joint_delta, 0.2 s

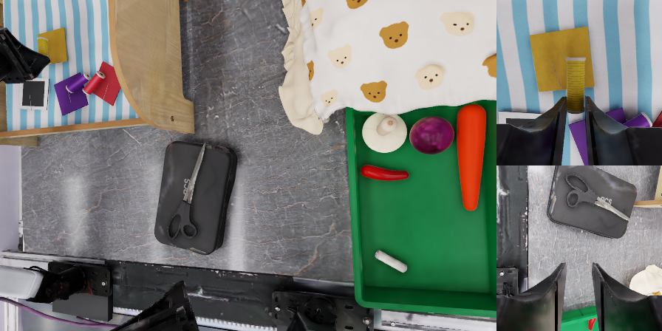R joints 66 53 70 -67 -2 -37, 100 -116 261, 22 60 -77, 92 12 37, 29. L joints -2 116 98 -29 -4 2, 528 298 144, 68 4 -73, -1 -100 -6, 19. Camera 301 -349 675, -1 29 -96, 1 -96 -29

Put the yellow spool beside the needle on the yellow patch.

R500500500500500500499 L501514484509497495488
